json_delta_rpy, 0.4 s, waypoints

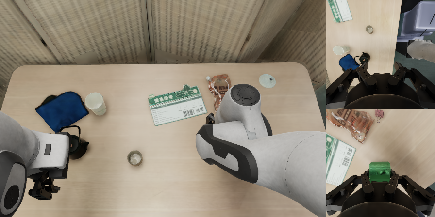R 452 -235 93, -1 -2 -100, -77 -64 2, 60. L 325 252 303, -3 1 -100, -100 0 3, 85. Camera 213 -20 903, 41 -2 -91, -6 -100 -1

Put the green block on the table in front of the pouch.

{"right": {"position": {"x": -13.6, "y": -51.6, "z": 3.6}, "rotation": {"roll": 1.2, "pitch": -0.3, "yaw": 0.2}, "grip": 0.23}}
